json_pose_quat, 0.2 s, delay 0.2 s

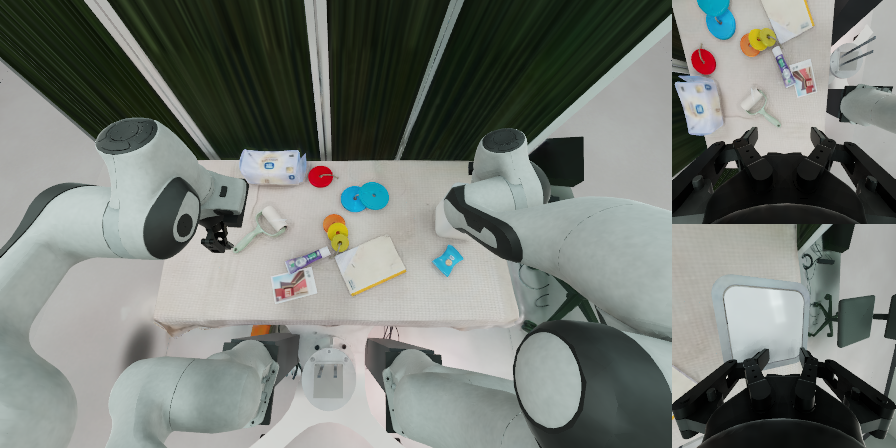R 462 -433 188, -4 -37 -93, -9 -92 38, 50. L 331 250 312, 0 -1 -100, -100 -1 0, 82. Camera 129 -9 889, 36 2 -93, 5 -100 0
{"right": {"position": [0.462, -0.433, 0.188], "rotation": [0.191, 0.980, -0.046, -0.009], "gripper": 0.050}, "left": {"position": [0.331, 0.250, 0.312], "rotation": [0.003, 0.712, -0.702, 0.005], "gripper": 0.082}}

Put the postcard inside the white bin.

{"right": {"position": [0.421, -0.458, 0.226], "rotation": [0.116, 0.986, -0.122, 0.002]}, "left": {"position": [0.314, 0.200, 0.251], "rotation": [0.120, 0.793, -0.597, -0.013], "gripper": 0.050}}
